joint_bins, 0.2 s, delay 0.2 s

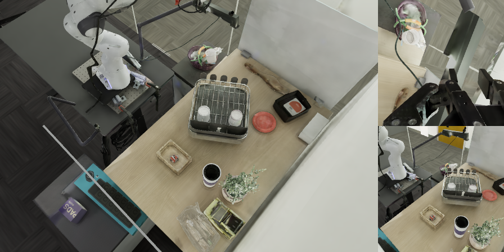R joints 107 -29 -45 -124 2 125 34, 251 476 672, -17 48 -86, -39 77 50, 34. Camera 999 -508 1687, -29 34 -90, 76 65 1

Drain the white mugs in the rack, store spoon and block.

118 177 136 161 141 113 144 97
